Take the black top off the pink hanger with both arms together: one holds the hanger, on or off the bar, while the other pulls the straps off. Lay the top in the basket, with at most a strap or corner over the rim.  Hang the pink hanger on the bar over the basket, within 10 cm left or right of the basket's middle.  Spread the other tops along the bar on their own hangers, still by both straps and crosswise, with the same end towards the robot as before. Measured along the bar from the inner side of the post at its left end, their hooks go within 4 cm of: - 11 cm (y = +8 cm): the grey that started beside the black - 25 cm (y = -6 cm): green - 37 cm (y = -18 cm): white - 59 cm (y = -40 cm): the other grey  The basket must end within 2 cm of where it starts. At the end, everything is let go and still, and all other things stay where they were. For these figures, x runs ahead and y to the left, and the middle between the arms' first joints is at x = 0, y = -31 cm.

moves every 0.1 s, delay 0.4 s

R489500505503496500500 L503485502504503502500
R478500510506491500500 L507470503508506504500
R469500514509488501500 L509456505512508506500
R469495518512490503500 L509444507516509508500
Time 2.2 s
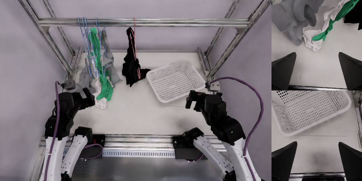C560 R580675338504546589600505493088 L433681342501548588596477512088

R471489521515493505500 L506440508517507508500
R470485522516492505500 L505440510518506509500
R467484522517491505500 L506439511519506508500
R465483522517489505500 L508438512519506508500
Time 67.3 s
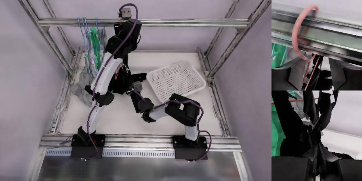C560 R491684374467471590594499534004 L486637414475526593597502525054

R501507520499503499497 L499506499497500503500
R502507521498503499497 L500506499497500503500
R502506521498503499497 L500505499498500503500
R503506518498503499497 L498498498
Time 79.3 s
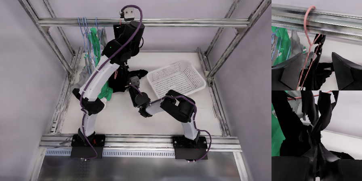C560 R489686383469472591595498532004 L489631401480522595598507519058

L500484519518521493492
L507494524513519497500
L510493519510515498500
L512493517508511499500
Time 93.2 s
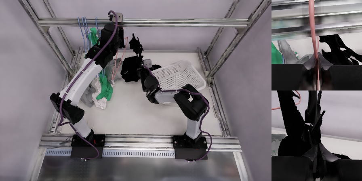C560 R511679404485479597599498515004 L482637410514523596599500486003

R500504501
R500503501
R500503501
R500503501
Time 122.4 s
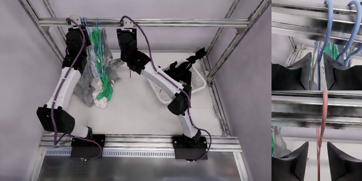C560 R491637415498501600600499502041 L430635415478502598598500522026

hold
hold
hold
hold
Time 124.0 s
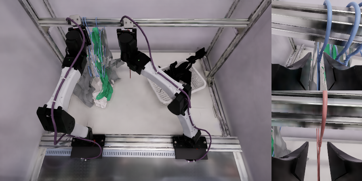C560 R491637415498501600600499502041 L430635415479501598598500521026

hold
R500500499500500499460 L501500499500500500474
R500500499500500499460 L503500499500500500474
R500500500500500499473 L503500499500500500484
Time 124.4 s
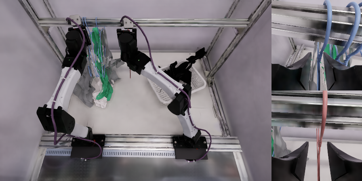C560 R491637415498501600600499502041 L430635415479501598598500521026

hold
hold
hold
R507496498
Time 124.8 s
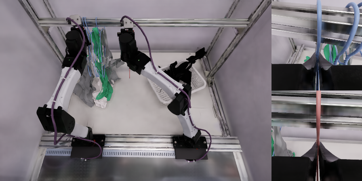C560 R491637415498501600600499502004 L430635415479501598598501521003

R514492497
R528492497 L494497499
R543492496 L486493499
R545492496499502499497 L485492499
R550492496 L481488499
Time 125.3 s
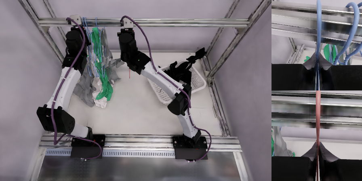C560 R491637415498501600600499502004 L430635415479501598598501521003

R547492496 L480486499
R542494494 L482486499
R549492496 L483485498
R549492496 L485485498
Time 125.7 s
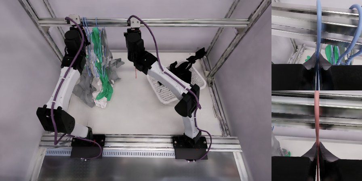C560 R500637415497502600600498503004 L428634414478502597598501522003

R542492495 L486486498
R544491495502501503497 L488485497
R545492495502501503497 L490486496
R539492494502500503497 L492487496
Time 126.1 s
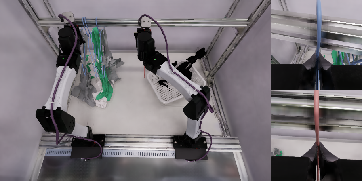C560 R513637415499503600600497501004 L423631414477502597597501523003

R543491494502500503497 L494490497
R544491494502500502497 L496493499
R538492493502499502497 L497495499
R541492493502499502497 L497495500
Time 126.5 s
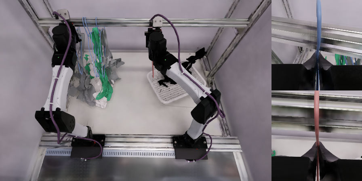C560 R526637415500503600600497500004 L420627413477502597597501523003

R541492493502499502497 L497495500
R536493492502498502497 L496495500
R539492492502499502497 L497495500
R537493492502498502497 L498495500
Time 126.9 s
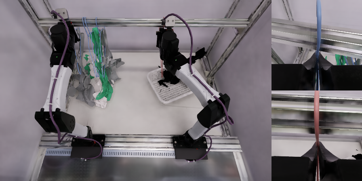C560 R539637415502504600600497498004 L419626412478502597598501522003

R533493492502498502497 L500496500
R531494492502498502497 L501497500
R525494492502497502497
R520495492502497502497
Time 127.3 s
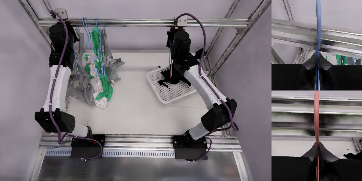C560 R552637415504504600600498497004 L418626412478502598598501522003

R516494492502498502497
R512495492502498502497
R507494492502498502497
R507496493502498502497
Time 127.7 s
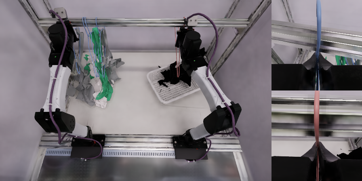C560 R563637415504504600600498496004 L419625412479502598598501521003

R507497493
R508499493
R509500494
R508501494
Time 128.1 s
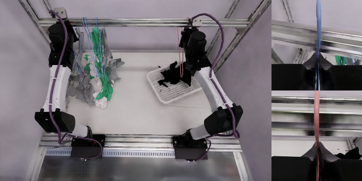C560 R567637415503504600600498497004 L419625412479502598598501521003

R507501494
R505501494
R504501494
R504501494
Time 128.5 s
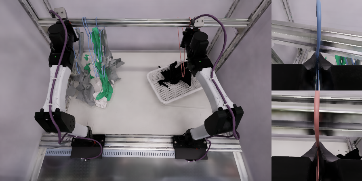C560 R568637415501502600600499499004 L419625412479502598598501521003

R504501494
R504501494
R504501494
R504502496
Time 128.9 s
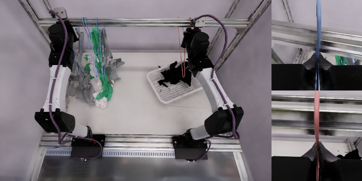C560 R568637415500502600600499500004 L419625412479502598598501521003

R503502498
R501503499
R501503500
R501503500
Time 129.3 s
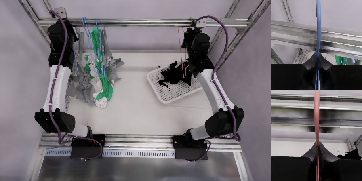C560 R569637414500501600600500500004 L419625412479501598598500521003

R501503500
R501503500
R501503500
R501503500
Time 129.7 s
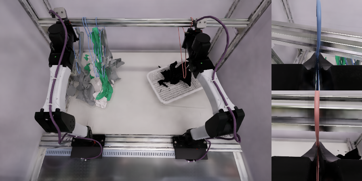C560 R569637414500501600600500500004 L419625412479501598598500521003

R501503500
R501503500
R501503500
R501503500
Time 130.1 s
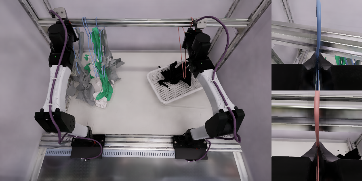C560 R569637414500501600600500500004 L419625412479501598598500521003

R500502500
R500502500
R500502500499500500527 L500494490
R500502500499500500527 L500487480
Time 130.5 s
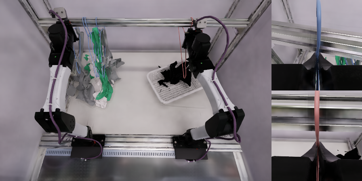C560 R570637414501501600600500499004 L419625412479501598598500521003

R499500500500500500524 L502485466500502500498
R497492502504498500500 L503484451
R496488502505498501500 L503485455
R495484491505498501500 L504491453500503500498
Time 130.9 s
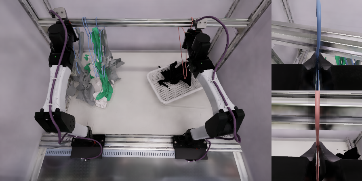C560 R570638414502503600600500498017 L419625412479501598598500521003

R495480480505498501500 L506504457496504500498
R496480478505498501500 L505518470492504500498
R498479472504499500500 L504518467491504500498
R496483471 L503513463493504500498
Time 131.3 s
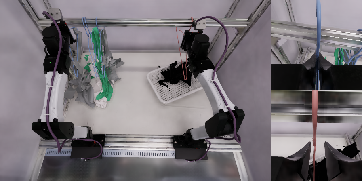C560 R571641413503507600600499497030 L419617401479497598598499521003

R494494476 L502513465493503500498
R494498473498498499506 L502508460494503500498
R495499471498497499506 L501504459494502500498
R496500470498496499505 L500504462493502500498
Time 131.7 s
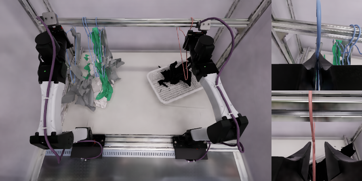C560 R572634407503501600600501497030 L420615391482496598598499518003

R495497464498494499519 L499500459494501500498
R493497460499491499518 L499494456495502500498
R491500460498489499513 L500493456496502500498
R490502458497487499519 L502489456497502500498
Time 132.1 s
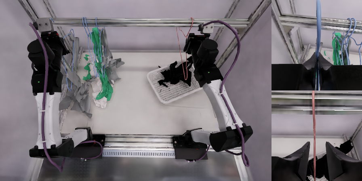C560 R571631398502501600600501498035 L420613379483497599599500517003

R490502458497487498518 L506489459497503500498
R489505461496487498513 L507491465496504500498
R490507460496487498519 L508490469496504500498
R491507460495487498518 L509488472496504500498
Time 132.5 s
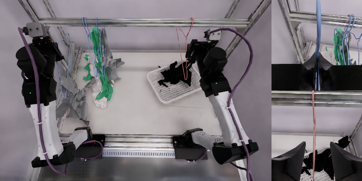C560 R572628385498498600600501502055 L418609368482497598598500518003

R491508462495487498514 L511487474497504500498
R491509476495489498500 L511484475497504500498
R490509489495492498500 L511486479496504499498
R491508500496494499500 L510494485493504499498
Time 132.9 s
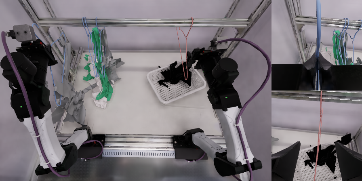C560 R571625371488497599599501512081 L419600356483494598599500517003

R492508505496495499500 L518502491492509499498
R494505505497496499500 L526508496491514499498
R494505505497497499500 L535513499490520500498
R495504505498498499500 L539517501490522500498
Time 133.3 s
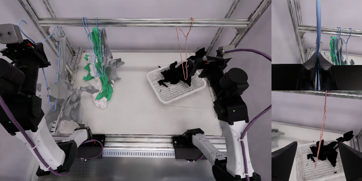C560 R571625361481497598598501519088 L422588345485486598599500515003

R497500503 L540521501490523501498
R499496500 L542523500490524502498
R500494498 L540521496491523503498
R500494497 L540520494491523504498
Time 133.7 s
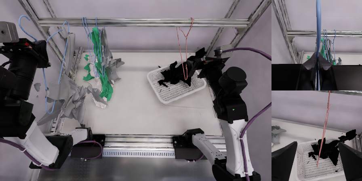C560 R570627362479501598598501521088 L430582342502484599600500498003

R500494497 L540520490492523504498
R500495498 L539519488493523505498
R500495499 L538521492493520505498
R500497499 L535524498493515506498
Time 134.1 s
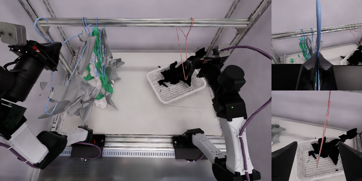C560 R569628363478502598598501521088 L444583340530486594595499469003

R500497499 L532529514493505507498
L529529527494497507498
L522525532495492506498
L521522535496490505498
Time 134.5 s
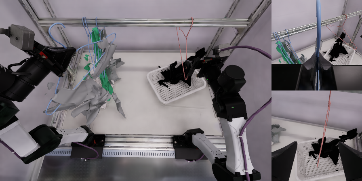C560 R569628363478502598598501522088 L456584335556488582583498444003

L523521535496491504498
L524523533496492504498
L528524536496493504498
L529523537496492504498
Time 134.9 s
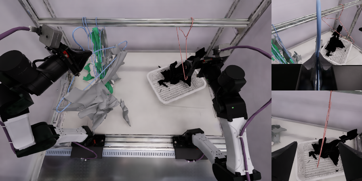C560 R569627363478502598598501522088 L465592340558496582582498442003

L525520533497493502498
L521520536497491502498
L518523540496489502498
L512517533497489501498
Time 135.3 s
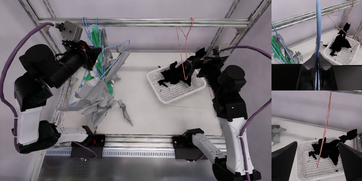C560 R569627363478502598598501522088 L472598350551502586586500448003

L508518538497487500498
L507521541497486501498
L503521537497487501498
L504523540496486502498
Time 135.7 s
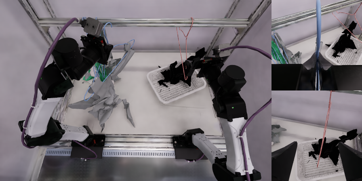C560 R569627363478502598598501522088 L480604361546506589589501454003

L505525541496486502498
L503522535497488501498
L503521535498489501498
L501519531499491500498
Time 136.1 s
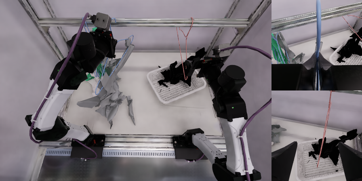C560 R569627363478502598598501522088 L483608371535508593594500465003

L500518530499491500498
L500518524498493501498
L501519521498495502498
L501518517498496502498
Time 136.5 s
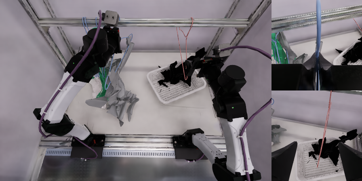C560 R569627363478501598598501522088 L485613382526510596597500474003

L499516516498496502498
L500516515498496502498
L500518514497496502498
L500517513497497502498
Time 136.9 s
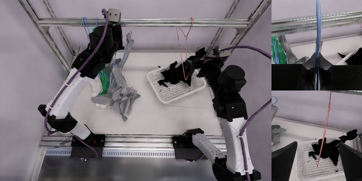C560 R569627363478501598598501522088 L485615389521509597598500479003

L499517512497497502498
L499517512497497502498
L500516510497497503498
L500515508497498503498
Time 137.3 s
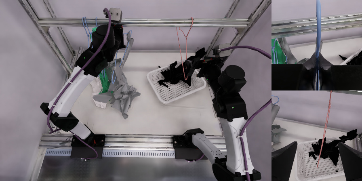C560 R569627363478501598598501522088 L486617392519509598598499481003

L499514505497498503498
L498512503498498502498
L497510502498498502498
L497511503498498502498
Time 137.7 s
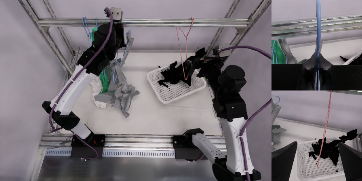C560 R569627363478501598598501522088 L486618395518509598598499482003

L497509502498498502498
L497507501
L498504500
L499503499
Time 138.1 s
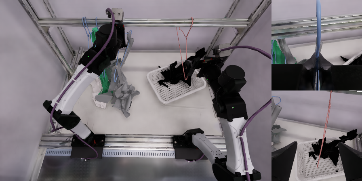C560 R569627363478501598598501522088 L487619395517510598599500483003

L499502499
L499502499
hold
hold
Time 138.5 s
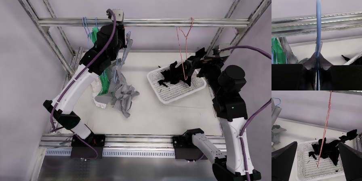C560 R569627363478501598598501522088 L486621396515511598599500484003

hold
hold
L501502510497500501498
L503505522495501501498
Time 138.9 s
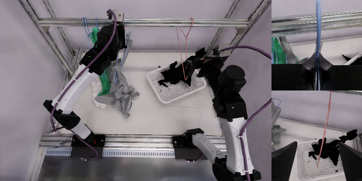C560 R569627363478501598598501522088 L486621396515512598599501485003

L506508532493501501498
L510512537491502501498
L512516531491503501498
L512516524492504501498
L509517515497504500498
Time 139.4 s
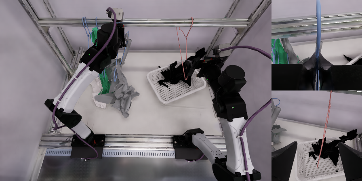C560 R569627363478501598598501522088 L485621400513513598599501487003

L507516510501503499498
L509516507505503498498
L509511507510502497497
L516499506513502496497
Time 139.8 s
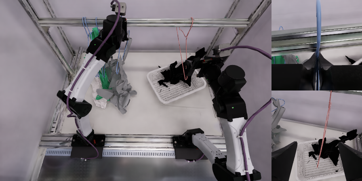C560 R569627363478501598598501522088 L486626410512520597599502487003

L522494505514502496497
L535492503511503498498
L546493502508504498498
L542493501506504499498
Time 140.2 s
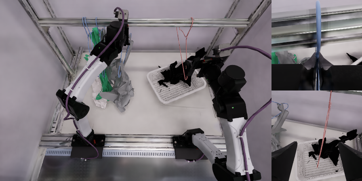C560 R569627363478501598598501522088 L488635412514521597599502486003

L546494502505504499498
L547493500504503500498
L539493500504503500498
L544494498503503500498
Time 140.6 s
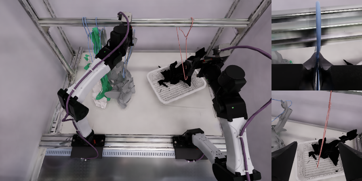C560 R569627363478501598598501522088 L494635413515513598599500485003

L541495499503503501498
L537493498503502501498
L538496498502503501498
L530498498502502501498
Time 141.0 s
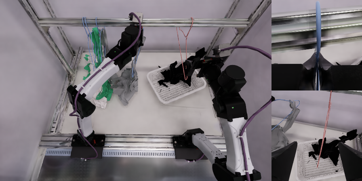C560 R569627363478501598598501522088 L506635414518510598598500482003

L527495498
L524495497502502500498
L522495497
L519497497
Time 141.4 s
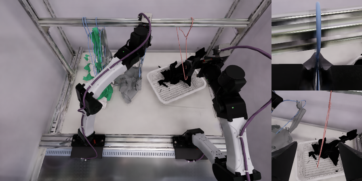C560 R569627363478501598598501522088 L517635414520509598598500480003

L518498497
L517500497
L518500497
L518501496
